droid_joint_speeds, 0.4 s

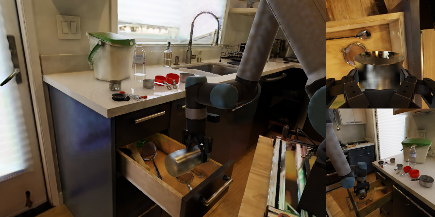R joints -193 -48 130 -162 -91 86, 414 35 -167, -18 3 -98, -97 16 18, 68. Camera 43 643 280, 64 -69 -35, -71 -70 7

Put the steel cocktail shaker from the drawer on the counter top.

[-0.01, -0.02, 0.00, -0.02, -0.01, -0.03, 0.67]
